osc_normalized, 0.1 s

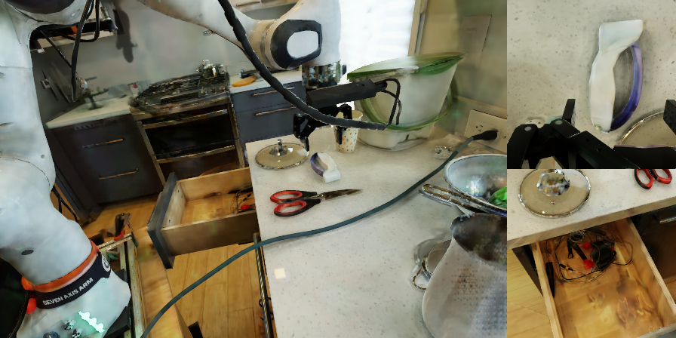R 640 -32 66, 2 1 -100, -93 36 -1, 81. Camera 229 -506 373, 34 80 -49, 87 -46 -16

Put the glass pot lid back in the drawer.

[-0.021, 0.100, 0.024, 0.004, 0.003, -0.029, -0.52]
